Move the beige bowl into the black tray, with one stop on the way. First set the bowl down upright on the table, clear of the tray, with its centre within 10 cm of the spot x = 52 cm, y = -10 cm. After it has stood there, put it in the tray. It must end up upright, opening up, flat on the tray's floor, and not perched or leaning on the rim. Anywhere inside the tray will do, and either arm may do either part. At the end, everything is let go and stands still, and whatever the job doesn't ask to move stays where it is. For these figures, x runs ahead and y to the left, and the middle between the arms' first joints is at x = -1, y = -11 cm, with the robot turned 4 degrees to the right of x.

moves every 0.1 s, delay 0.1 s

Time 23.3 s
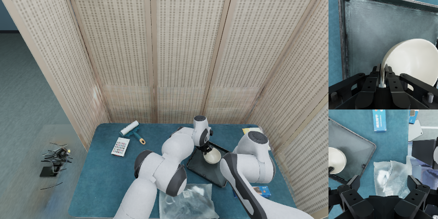C546 R589714343498600501495501400085e585630224 L577771406523596487584473454006e501663323

L506495502
L505497501
L503499500
hold
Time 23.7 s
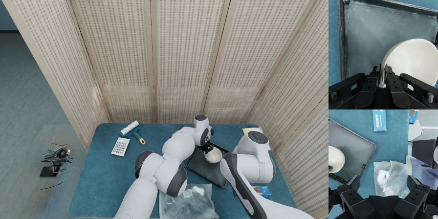C546 R589714343498600501495501400085e585630224 L579769406524596488585473455006e501663322

hold
hold
hold
hold
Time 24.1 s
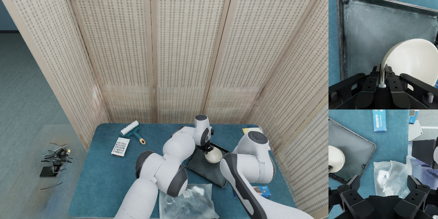C546 R589714343498600501495501400085e585630224 L578770406523596487585473455006e502664323

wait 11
L499505499
L499512499
L499519499
L499526499
L500527500
L501526502
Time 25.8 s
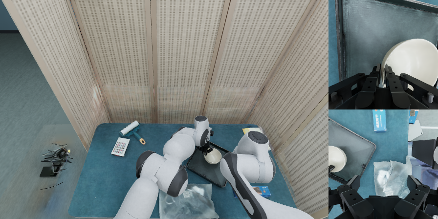C546 R589714343498600501495501400085e585630224 L578774405523596486585473455006e502666324

L502520503
L503514504
L504508504502501498494
L504504504502501498494
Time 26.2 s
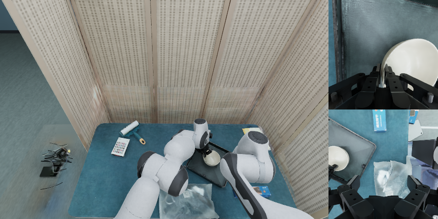C546 R589714343498600501495501400085e585630224 L577779405522596486586474456006e503668324

L504503504502501498494
L504503504502501498494
L504503504502501498538
L503503503502501499538
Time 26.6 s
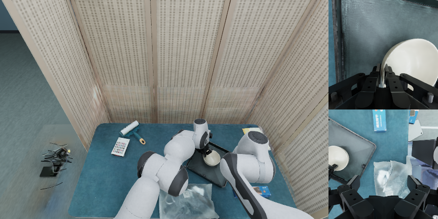C546 R589714343498600501495501400085e585630224 L578779405523596486586473456006e503668324

L502504502501501499538
L501503501501500500525
L500503501500500500512
L499502500
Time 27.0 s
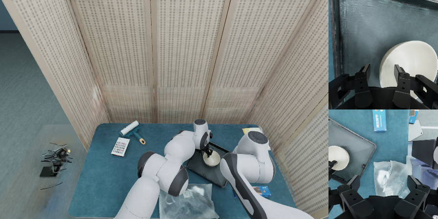C546 R589714343498600501495501400085e585630224 L578779406524596487585473455044e503668325

hold
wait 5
L498490502
L495481503
L490461504500500500507
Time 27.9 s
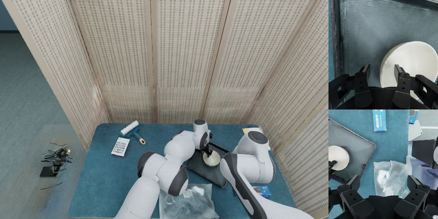C546 R589714343498600501495501400085e585630224 L579779407524596488585473455044e502668325

L484444503499500501507
L477433493499501501530
L472430484499501502524
L469441475499501502532
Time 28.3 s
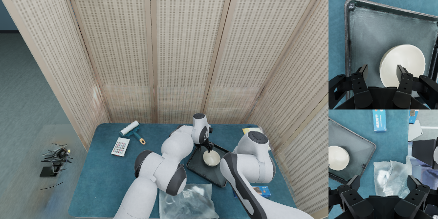C546 R589714343498600501495501400085e585630224 L577763410526596489585472455066e499662322

L468455467499501503519
L471472467498500503509
L474483470498500503500
L479491476498500503500
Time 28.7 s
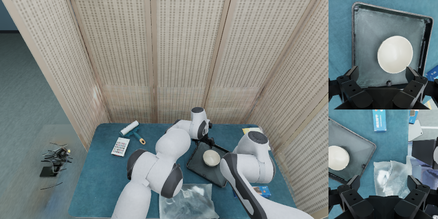C546 R589714343498600501495501400085e585630224 L572751405526596489584472454085e495652318

L483496482499500503500
L486498486
L487498488
L488498490
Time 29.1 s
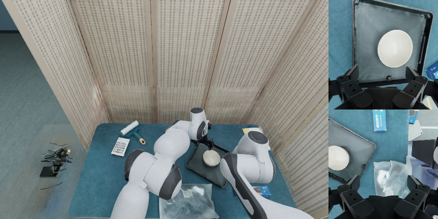C546 R589714343498600501495501400085e585630224 L570751403525596488585472455085e494650316

L489497490
L489497491
L491498493
L494500495
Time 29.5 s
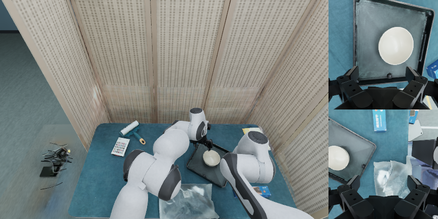C546 R589714343498600501495501400085e585630224 L568750401525596487585472455085e493648314

L498501498
L501503500
L503503502
L502503503
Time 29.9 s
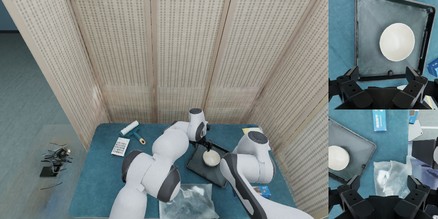C546 R589714343498600501495501400085e585630224 L567750400524596487585473455085e493647313

L501502503
L501502504
L501502503
L501502503
L502502503
L502502502
L502502502
L502501502
